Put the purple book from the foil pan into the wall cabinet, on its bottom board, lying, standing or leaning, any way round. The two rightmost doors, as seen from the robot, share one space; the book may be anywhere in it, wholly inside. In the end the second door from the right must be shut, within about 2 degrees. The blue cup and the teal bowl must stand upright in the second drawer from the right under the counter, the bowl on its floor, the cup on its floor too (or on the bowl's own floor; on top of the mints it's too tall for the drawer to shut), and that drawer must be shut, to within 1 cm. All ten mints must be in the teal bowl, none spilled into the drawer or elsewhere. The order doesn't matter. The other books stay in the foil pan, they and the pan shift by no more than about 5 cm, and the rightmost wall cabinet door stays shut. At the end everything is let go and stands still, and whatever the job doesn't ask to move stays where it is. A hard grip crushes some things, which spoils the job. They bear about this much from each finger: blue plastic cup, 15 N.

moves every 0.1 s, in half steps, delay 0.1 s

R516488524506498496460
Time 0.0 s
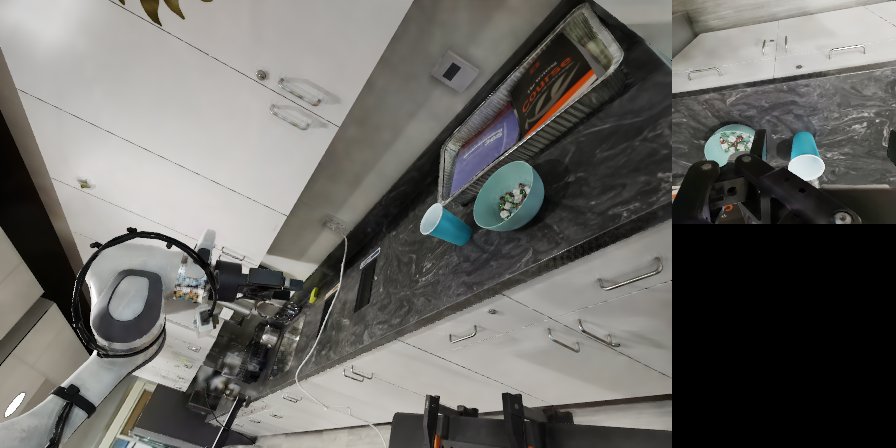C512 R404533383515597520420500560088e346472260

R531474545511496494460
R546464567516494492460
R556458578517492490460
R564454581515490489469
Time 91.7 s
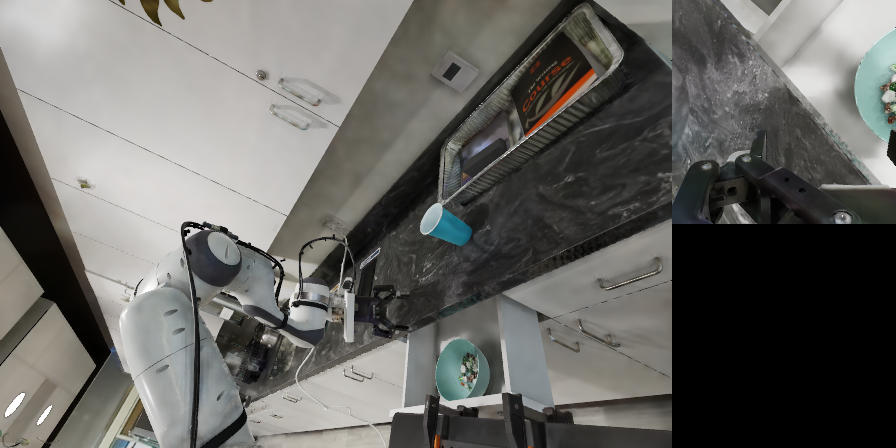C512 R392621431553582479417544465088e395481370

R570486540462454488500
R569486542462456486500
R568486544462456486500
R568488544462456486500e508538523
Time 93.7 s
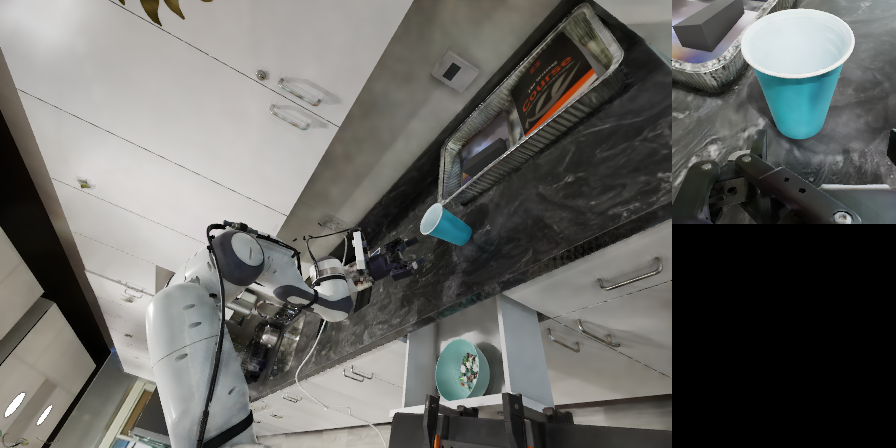C512 R431610455585553495489507401088e397491376

R524508516484490496500
R518508514486492496500
R512510512490494498500
R509510510492498499500
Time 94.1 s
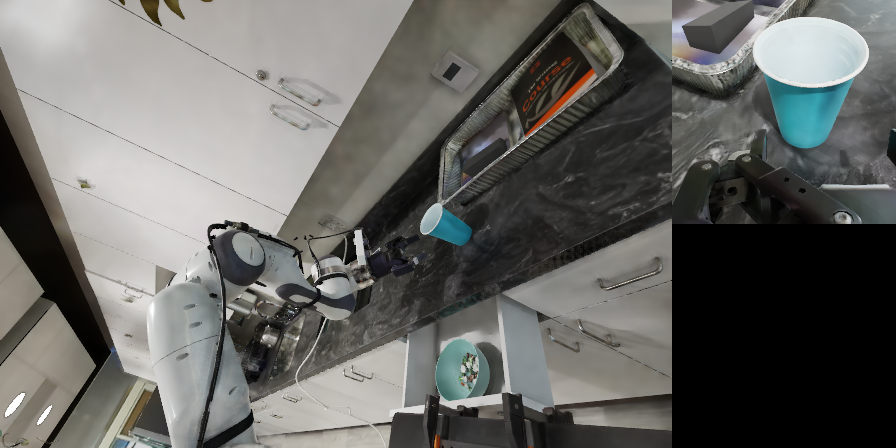C512 R434610456586551496494503400088e398491376

R507510509494498500500
R508512508494498500500
R508512508494500500500
R508512506
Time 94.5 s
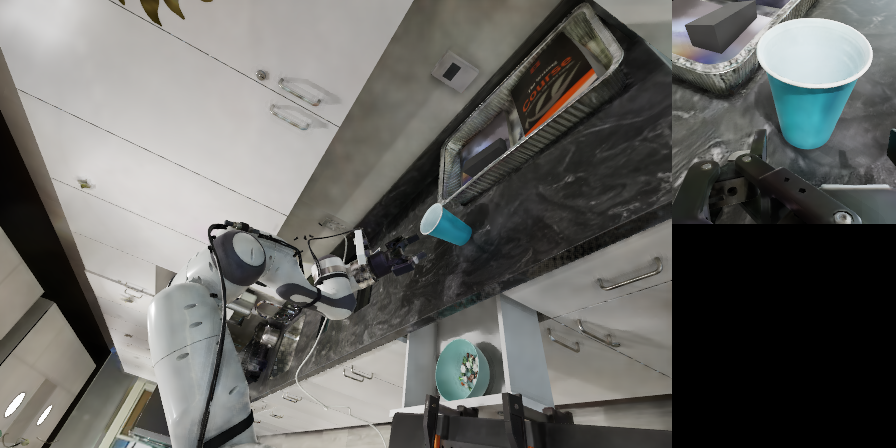C512 R434610457586551496495502400088e398492376

R505508504
R501504503
hold
R499496497
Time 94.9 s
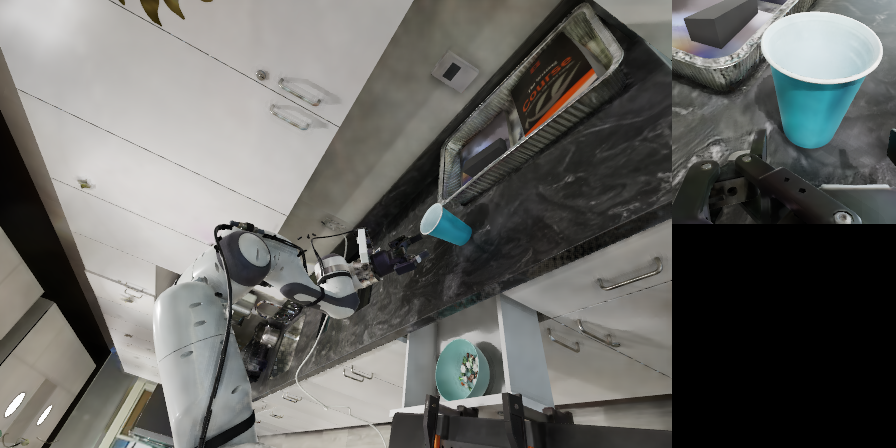C512 R435612458586551496495500400088e398494377

R499494497
R500496496
R500496496
R499498497
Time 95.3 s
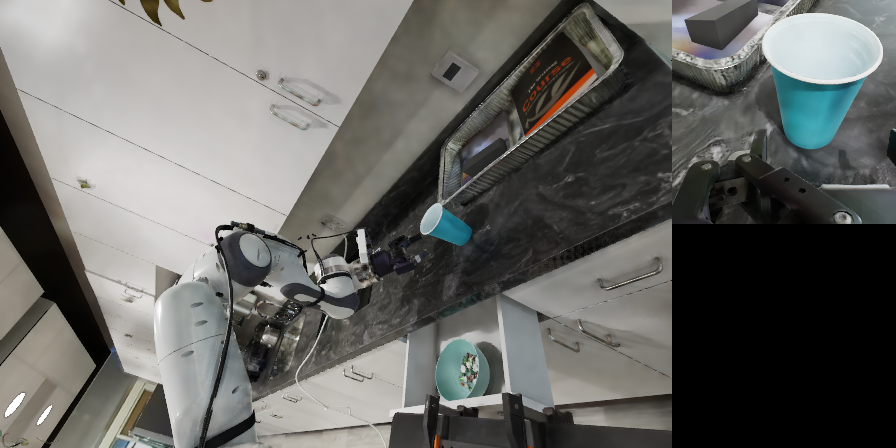C512 R435612458586550495495500400088e398494377

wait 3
R518508499
R537520500
R554530501
R562540502
R560546506
R555550508502496505500
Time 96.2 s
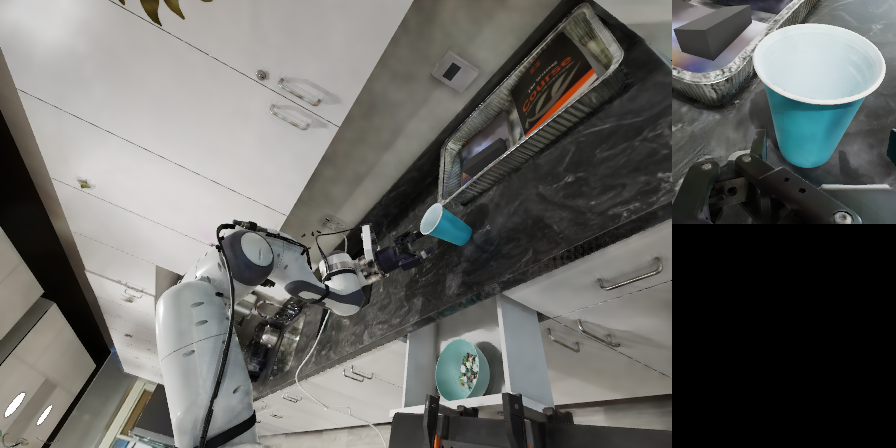C512 R441613456587548493493499400088e399495377

R550548510502496505500
R545544512502496505500
R542542513502496505500
R542542513502494505500
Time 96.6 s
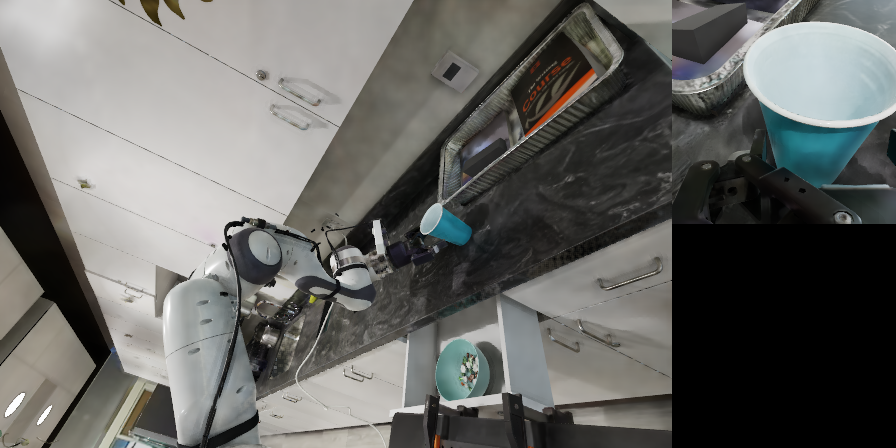C512 R449617456587548493492499400088e402498378

R529534514502494505493
R516528513501496507493
R505506513501496507494
R501486513501496507500
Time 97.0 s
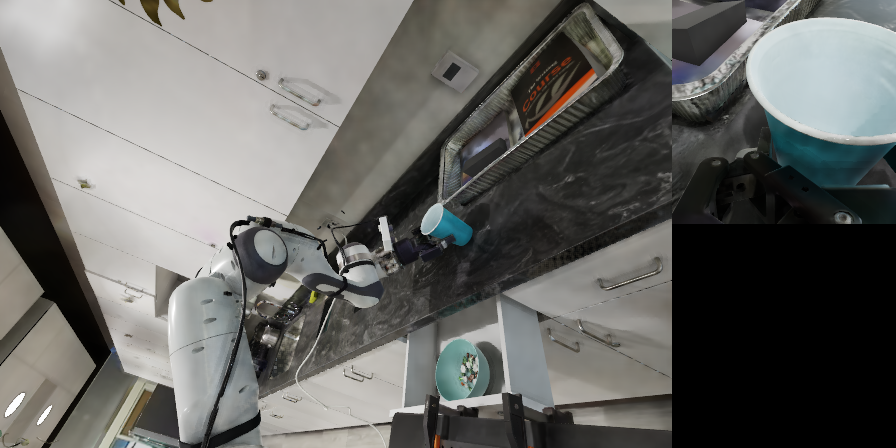C512 R453620456587548493493499400080e404500378

R500466511501496507500
R499450508501496507500
R498420504501496507500
R496396494501498507500
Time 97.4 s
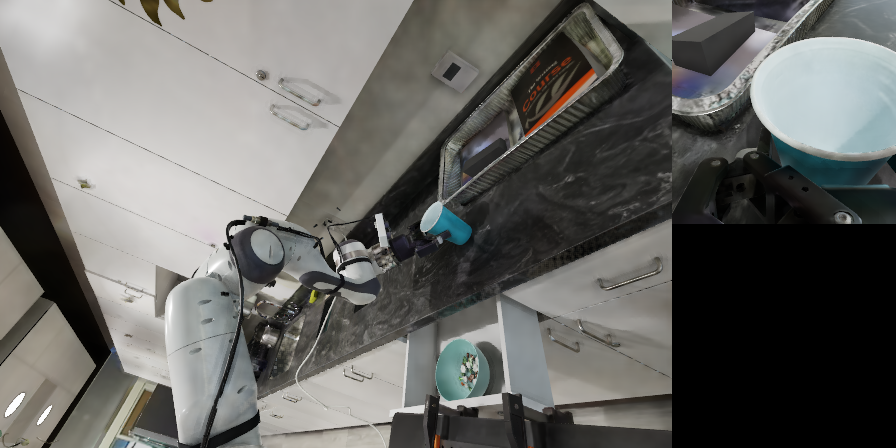C512 R453615458588548494494500400081e404498377

R495416487501498507500
R494446482500498506500
R493478480500498506500
R493502480499498508500
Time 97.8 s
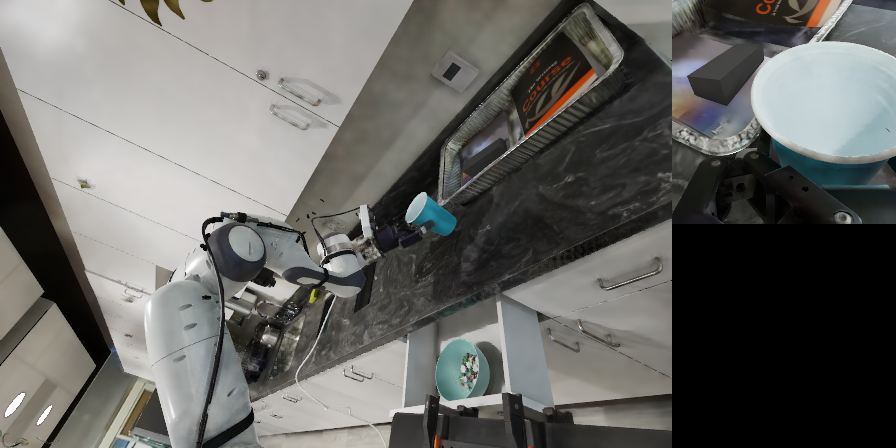C512 R454602460588548495494501400081e403490374

R494510482499500508500
R495510485499500508500
R498504490501500507500
R498500495
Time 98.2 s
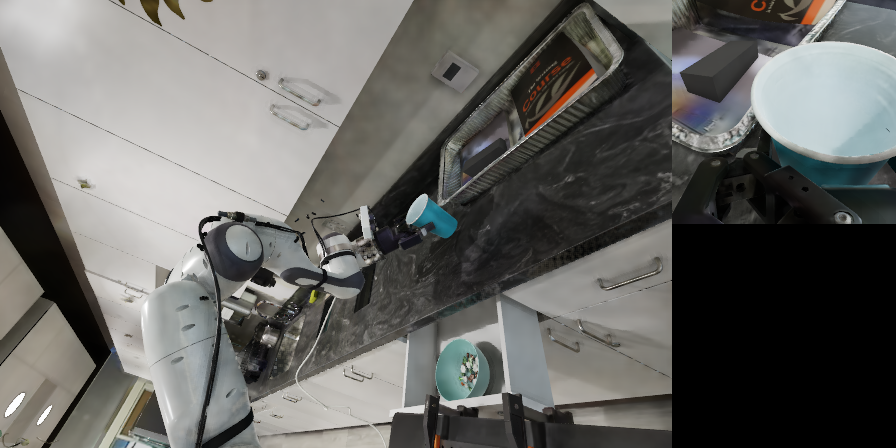C512 R453603458587549495494500400081e403489373

R498496499
R497496501
hold
hold
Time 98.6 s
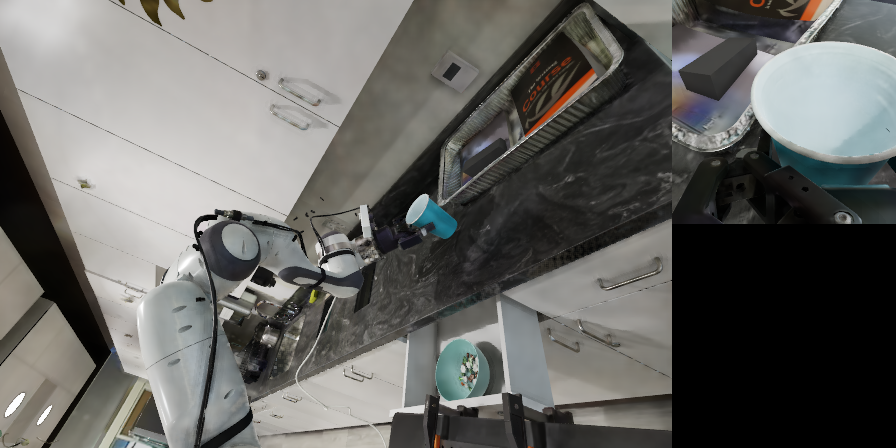C512 R453603457586551495494500400081e404488372

hold
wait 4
R484506476498506499500
R468508452498510499500
R460506440499514497500
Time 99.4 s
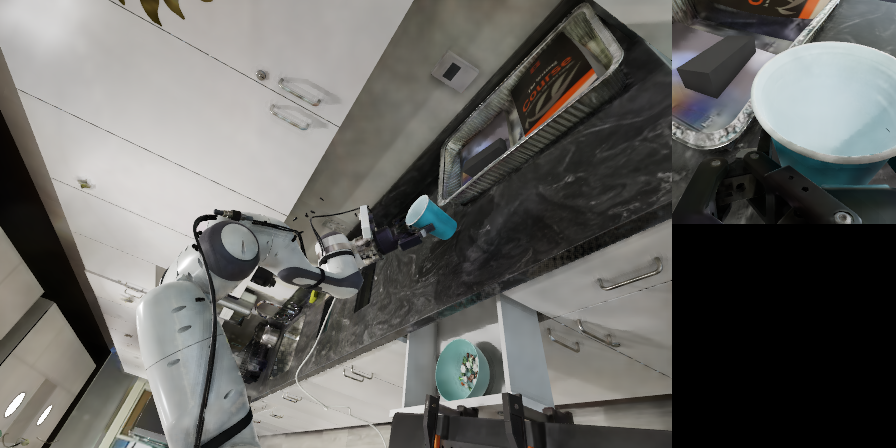C512 R452604456585552494494500400081e404488371

R450500427502516496500
R447492419503518493500
R452486424503518493500
R451484419501518492500
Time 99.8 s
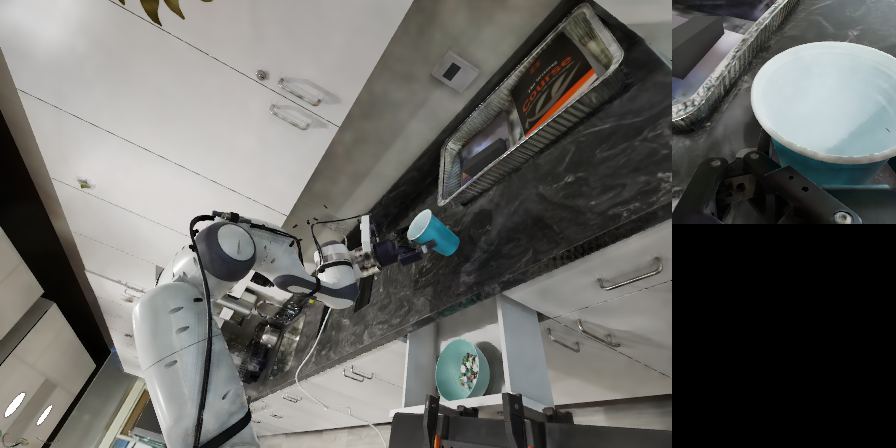C512 R445607447584554488487498401081e402486371

R450484416501520492500
R456486423502518490500
R453486420504518491500
R452486417504520491500
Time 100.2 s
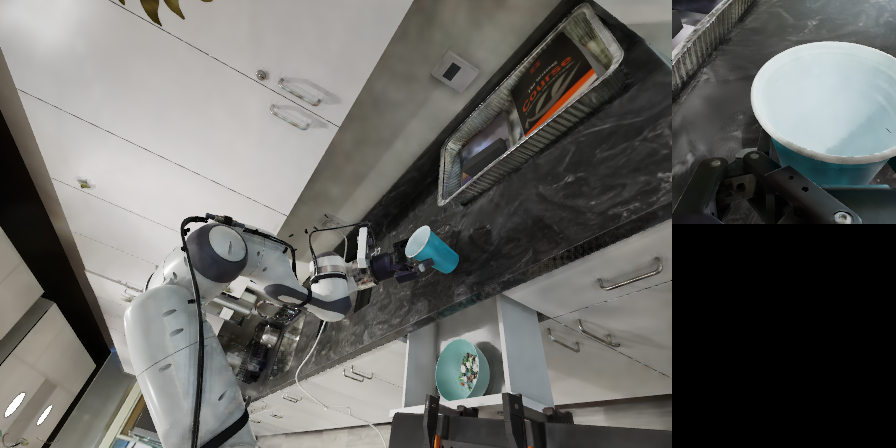C512 R437608436582554481479498402081e400483370

R456486423504518491500
R454484422502518490500
R451484421502518490500
R455484427502516490500e493484491
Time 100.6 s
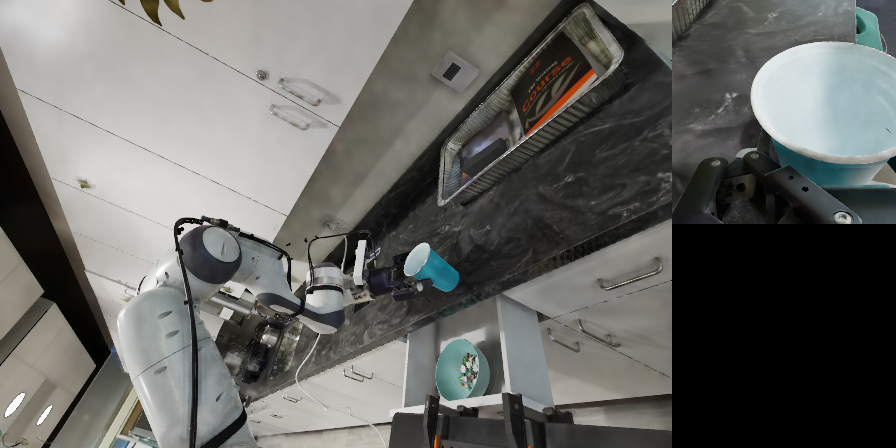C512 R430609425580553473470498405081e399481369

R454484424502516490500e494484489
R452486422501518492500
R459488427503516493500
R463502428503516493500
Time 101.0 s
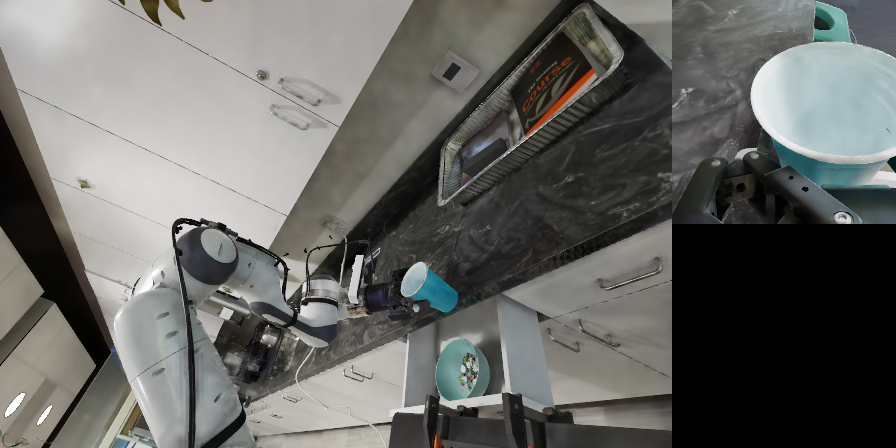C512 R422610414578553467463497407081e397480368

R464516431503514493500
R469520439503512493500
R468536446503512493500
R466554451503512493500
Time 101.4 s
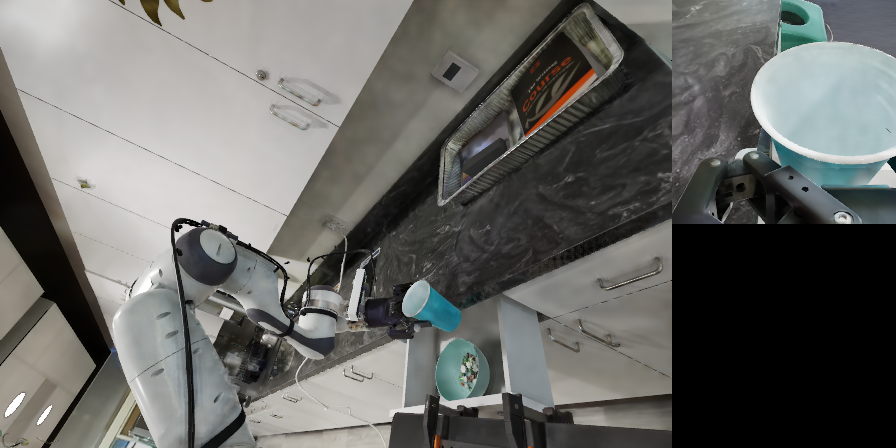C512 R416613404576552462457498410081e397480368

R468560458502510494500
R468572463500510494500
R471582466500508494500
R476576475502508494500
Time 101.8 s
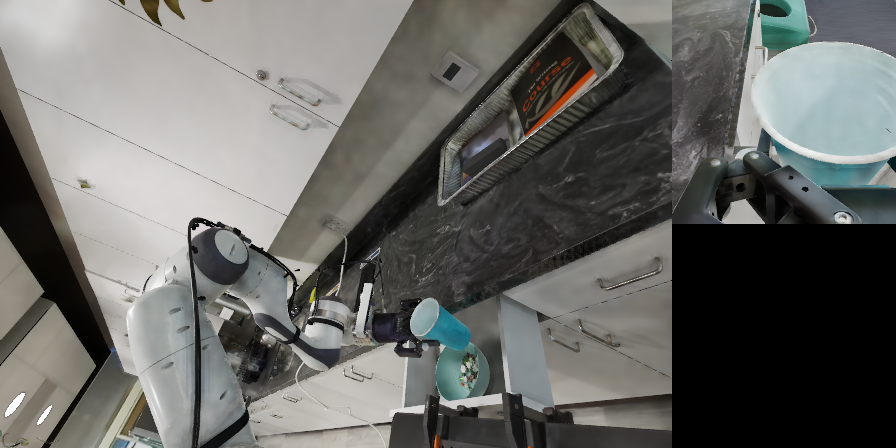C512 R412621397575552459453498412081e398485371

R483586489502506494500
R489596500504504495500
R495598507505502493500
R499606513505500493500e505602545
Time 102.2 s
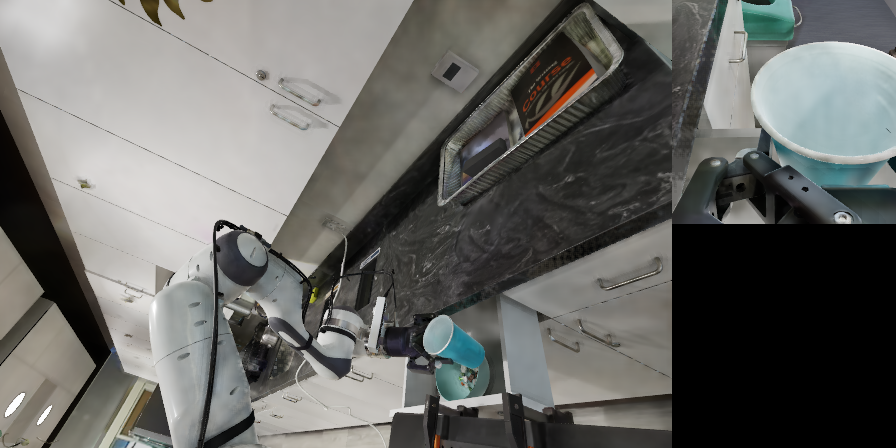C512 R408632392573552456450497414081e398493376

R502610516505500493500e505608545
R504612517505500493500
R506586518505500493500
R504578517505498493500
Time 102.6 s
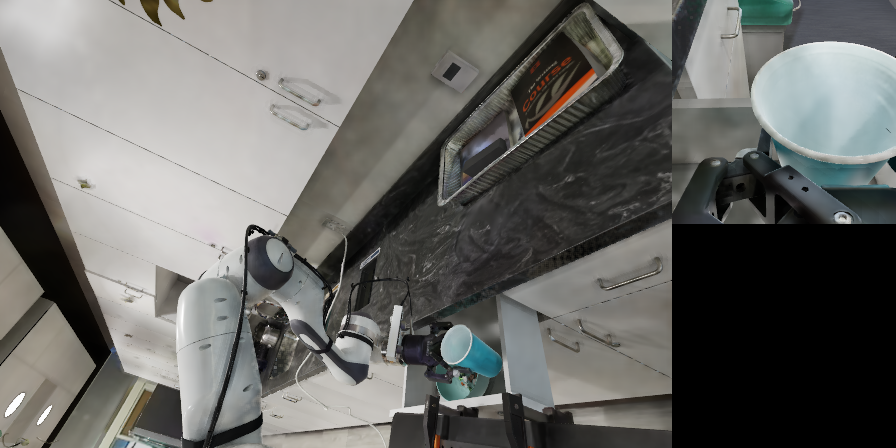C512 R408645391573552455449497414081e399504381

R503570519505498493500
R503564519505496493500
R505560519505496493500
R506552518505496493500
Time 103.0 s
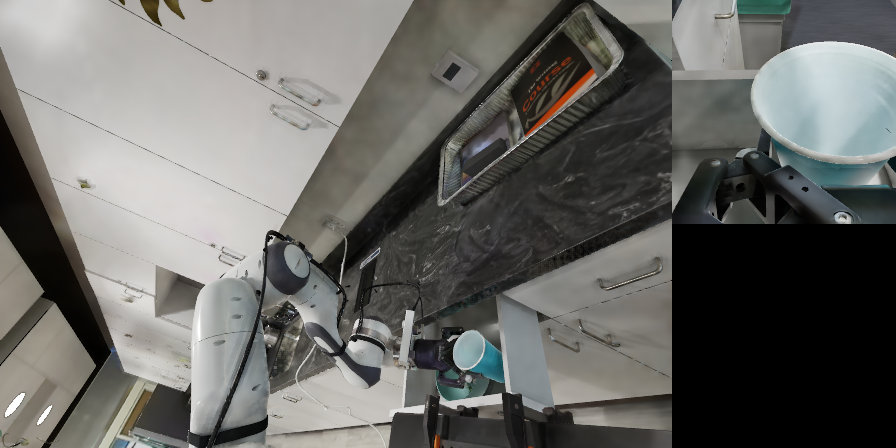C512 R408653391573552454449497414081e399512384

R506546518505496493500
R505540515505496493500
R505538515505496493500
R505536515507496494500
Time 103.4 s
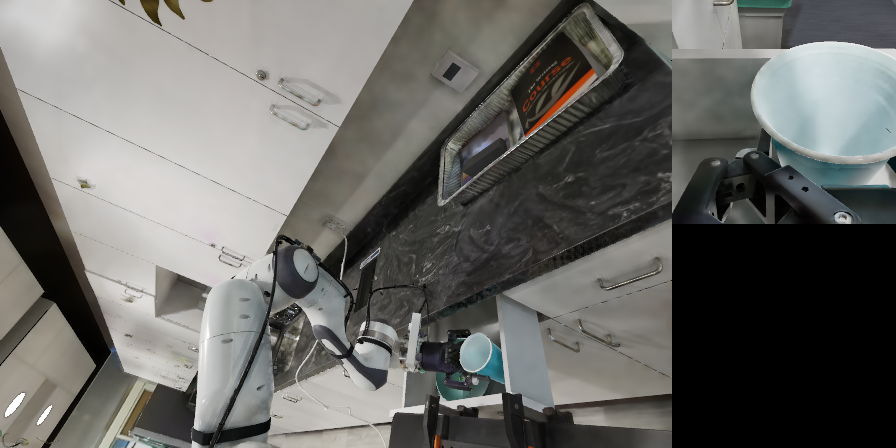C512 R408658392573551454449496414081e399516385

R506536516507496494500
R507534514507496494500
R507528514505498493507
R505522513506496492507
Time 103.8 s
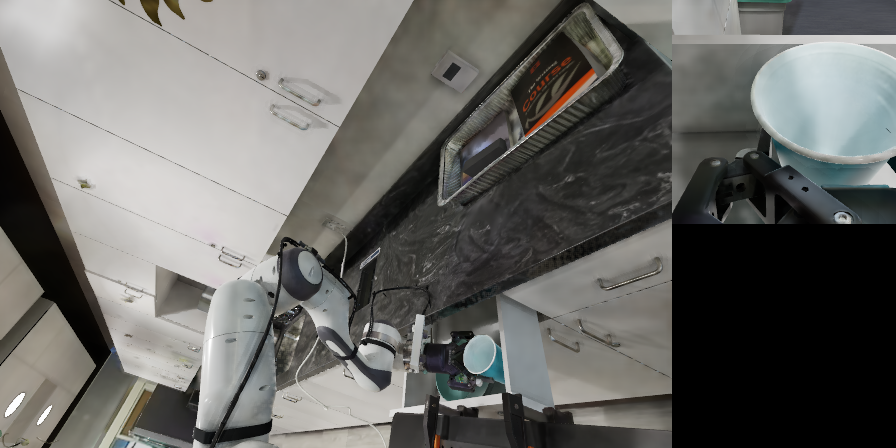C512 R408661392573552455449496414081e398519385

R505518513506496492506
R505516513506496492500
R506514511505496493500
R508512512505496493500
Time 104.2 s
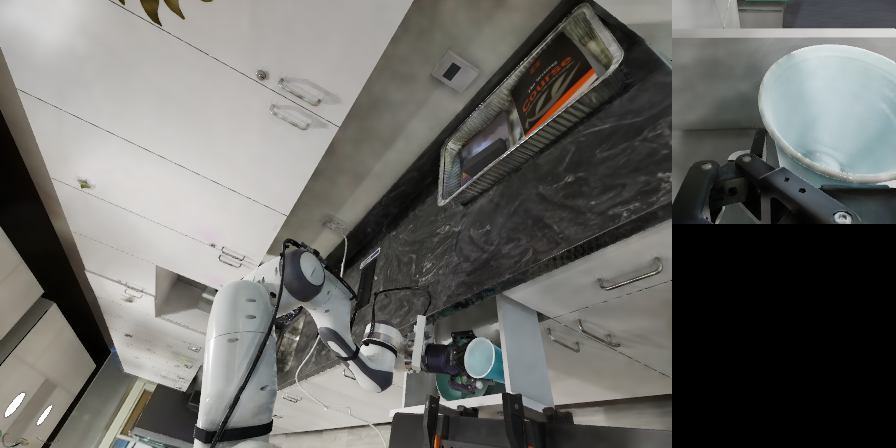C512 R408662392573552455449497414088e398520386

R507510509505496493500
R504508506
R501504503
hold
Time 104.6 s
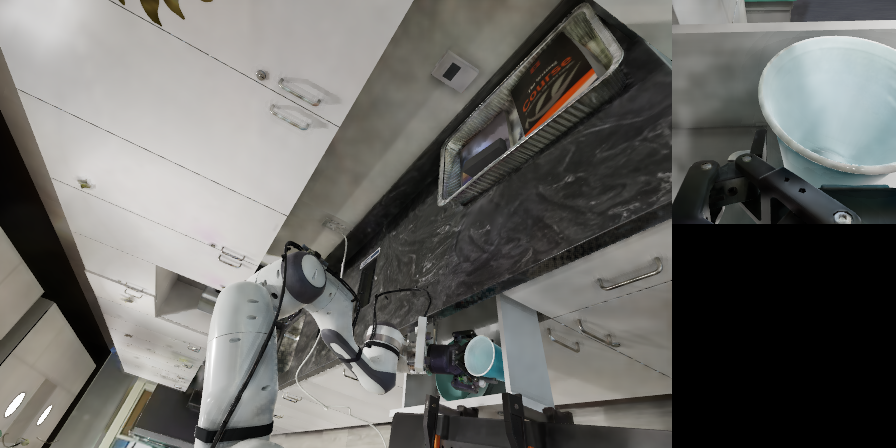C512 R408664393575551457450500413088e397522386

hold
R503494499
R503494499
R503494499
R503494499
R501496498
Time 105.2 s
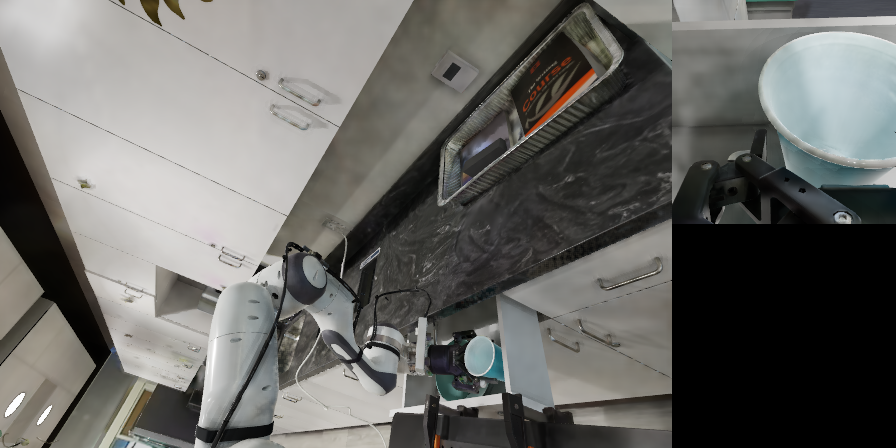C512 R408664394575551457450501413088e396522386

R501496498
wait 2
R479484509
R459472515
R432444532499498502500
R412418544499496502500
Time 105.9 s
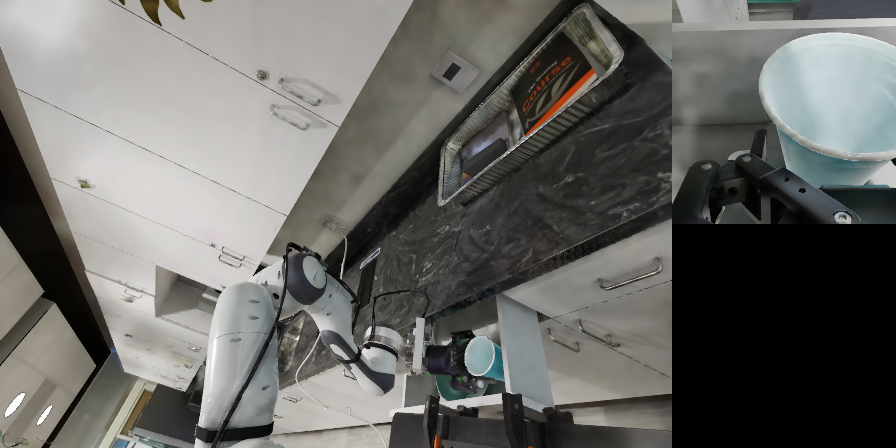C512 R406663395575550458451501413088e396521386

R416398545497484501500
R426386543497472501500
R439384531496460500500
R451382519496452500500
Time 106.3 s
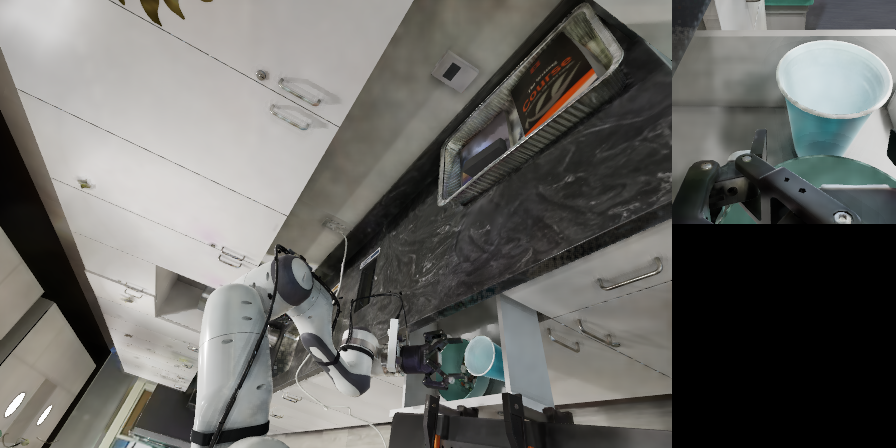C512 R394651403578551465458502409088e391514386

R454382511496446500500
R453382509496442498500
R438382498496442498460e466390458
R421382491496442498460e461394453
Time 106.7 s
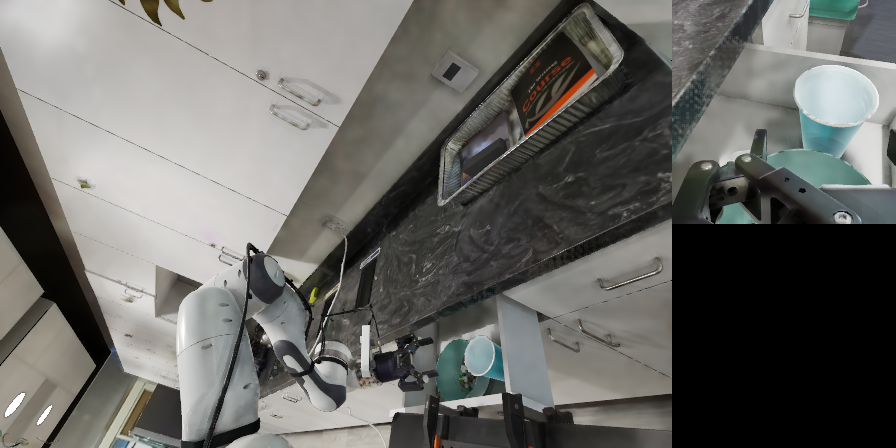C512 R385636406585551484481501402087e385502384

R415402480496450498460
R418420474496458498460
R424436470496464498460
R448456478496476498460
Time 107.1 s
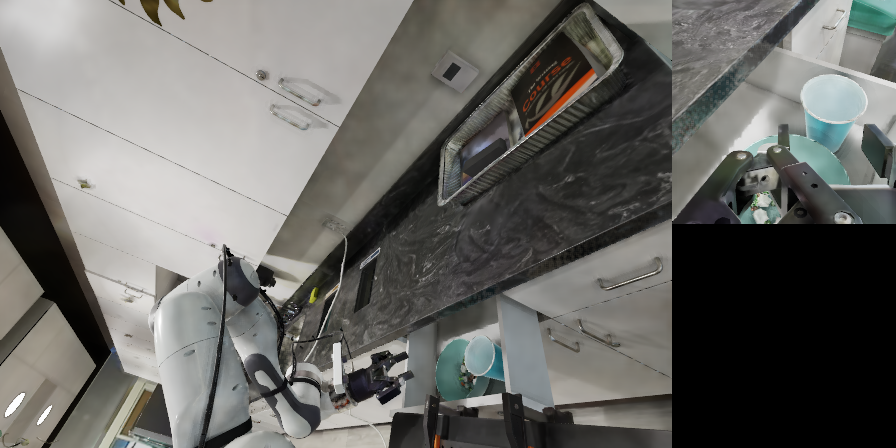C512 R371623403586551504503501400053e379492379

R448466474496482498460
R442470467496486498461
R428472459496486498470
R442474463496490498479
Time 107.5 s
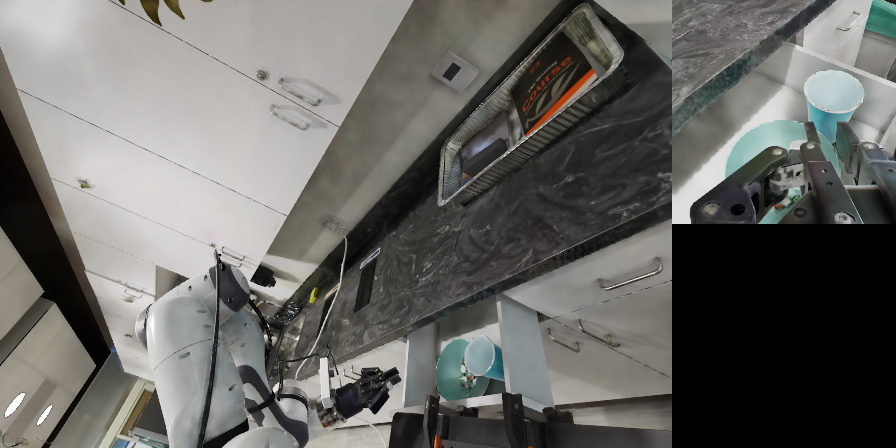C512 R362619400585551513514501401016e374489378

R436478460498492499489
R434482455
R426484450500496500500
R439488459
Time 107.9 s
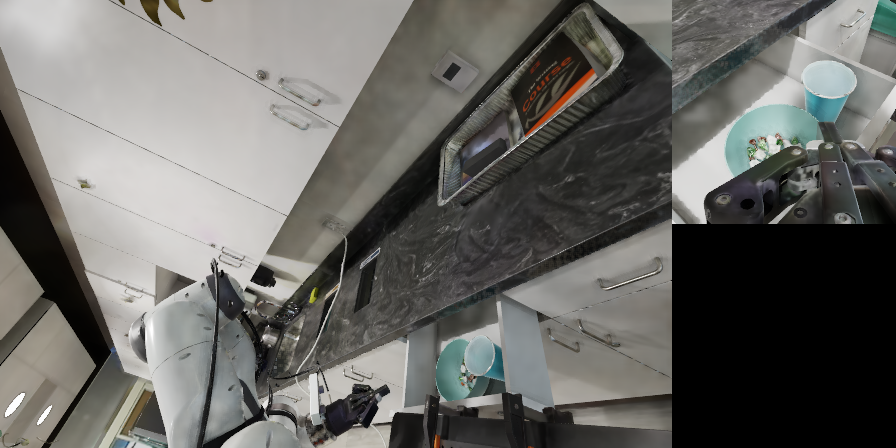C512 R352617395584551517520501402000e368488377

R433494457e458522506
R428500455499502497500e455532509
R418504448496502498500
R433508457
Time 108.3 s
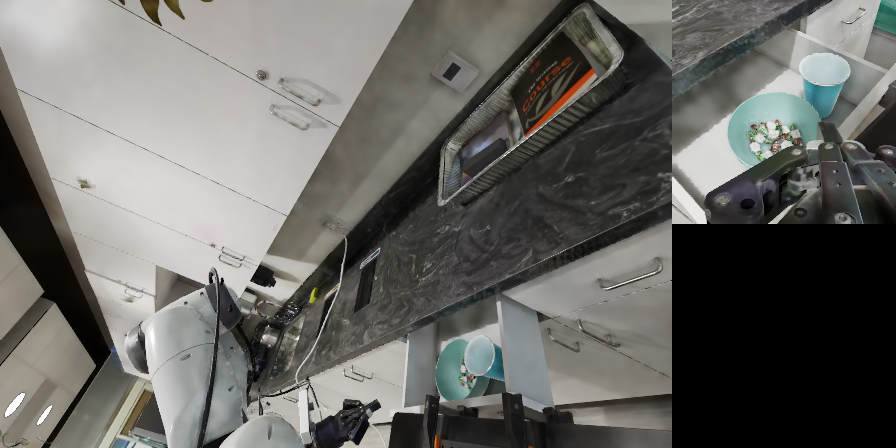C512 R343615390584551521524502403000e362489377

R429512453
R428514450496504498500
R416516446496506498500
R432514454496506498500
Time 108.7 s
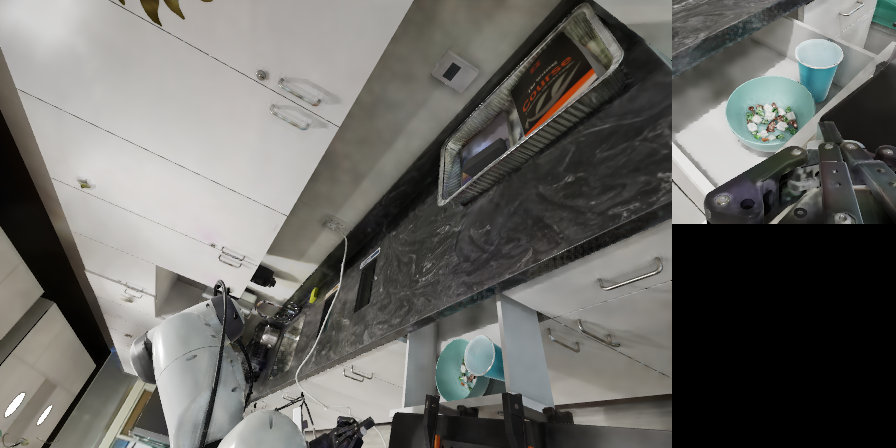C512 R333616385583551523525501403000e355493377

R430520454496506498500
R429528453496506498500
R421534450496506498500
R437528459496506498500
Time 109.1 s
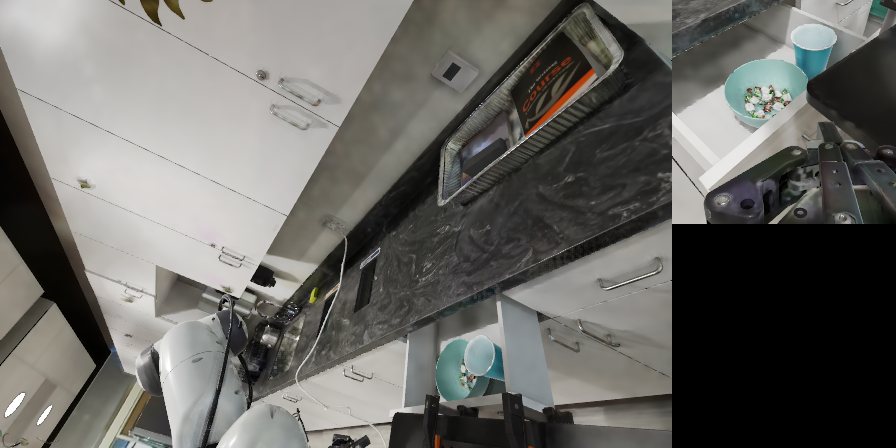C512 R323619379583551523526502404000e348498377

R451550471497508497500
R466570484497508497500
R473584491497508497500
R494592508497508497500
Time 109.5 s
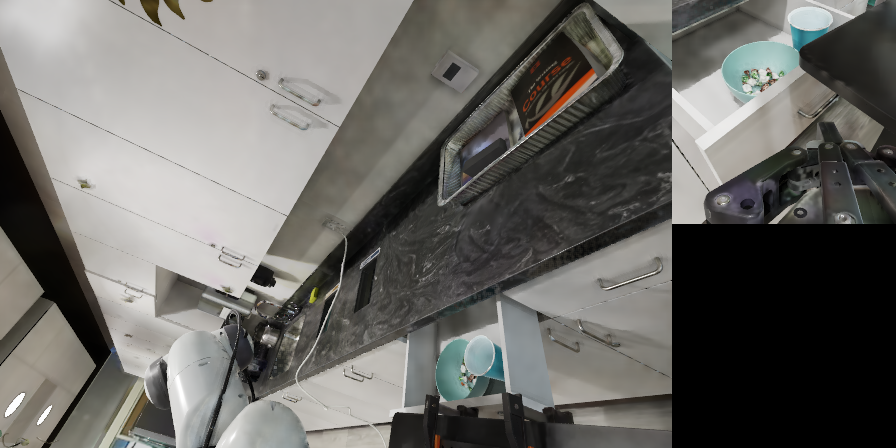C512 R316624376583551523526501404000e341505377

R510596524498506499500e492578518
R524596536e507570520
R519576527497506503500
R525572528496506505500
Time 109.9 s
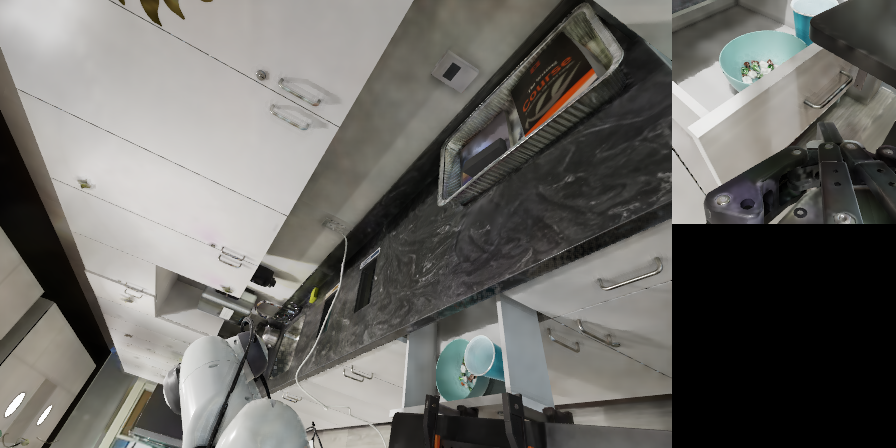C512 R318635379584548523525501403000e339514378

R530572532496504505500
R536574539496502505500
R528564531494502504500
R526560526493502506500
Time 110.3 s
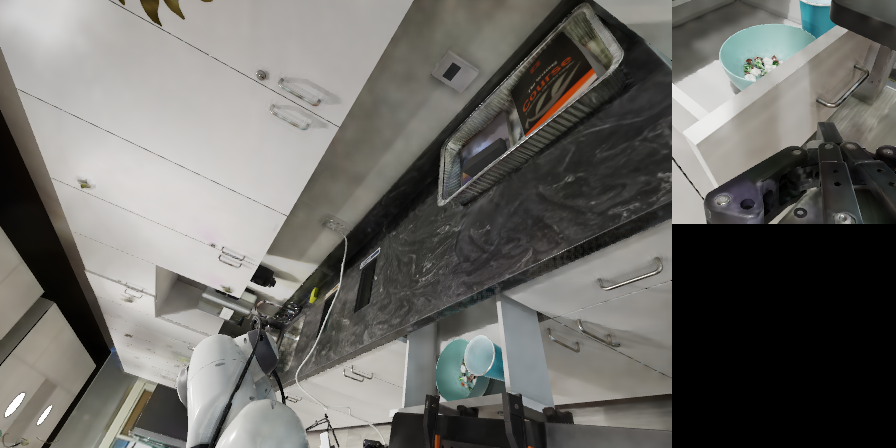C512 R324643385585548522524503403000e341519381

R519552523493502506500
R517548522493500506500
R514544519491500505500
R511542515491500505500
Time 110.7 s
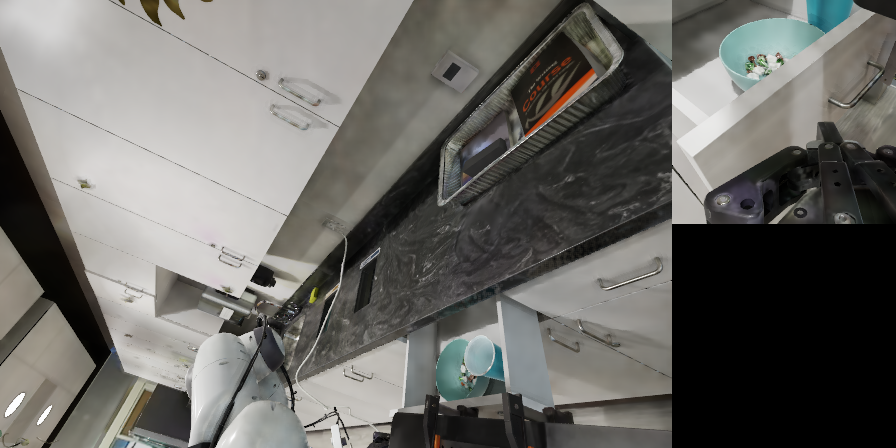C512 R328649389585548522524503403000e343522382

R508538512491500505500
R506536511491500505500
R505534509491500505500
R505534509493500506500
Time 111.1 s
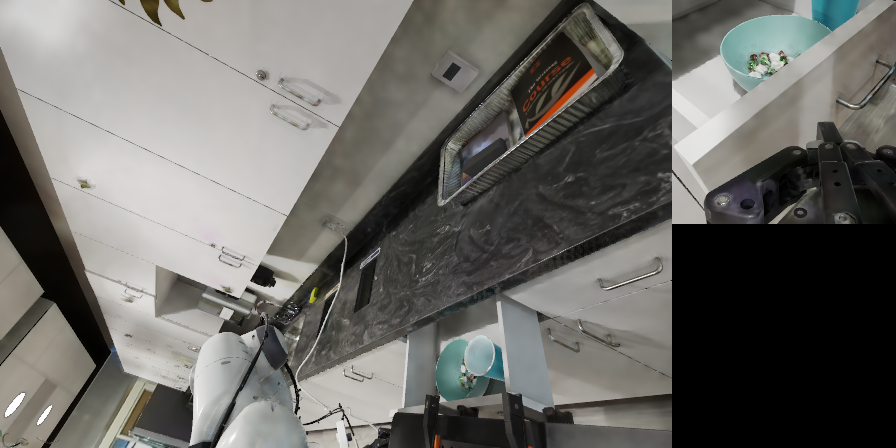C512 R331651391585548522524503403000e344523383

R505534509493500506500
R502530505493500506500
R498526504491500505500
R497522501491500505500
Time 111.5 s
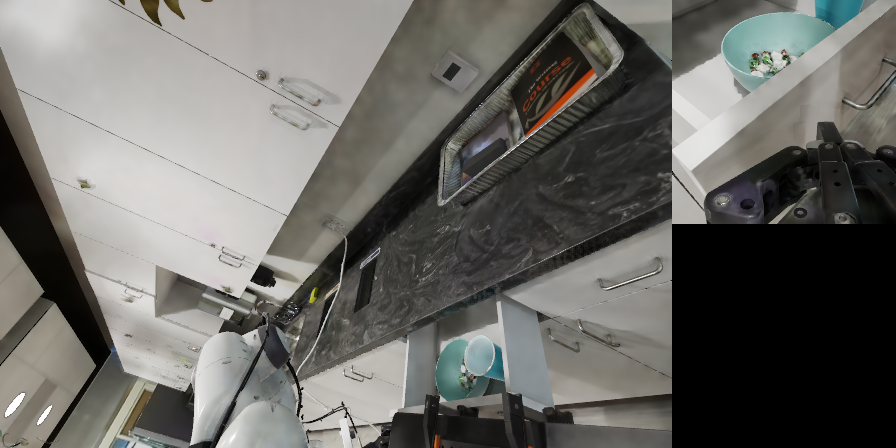C512 R332653392585548522524503403000e344524383

R496522500491500505500
R496520500493500506500
R496520500493500506500
R496518500494500504500
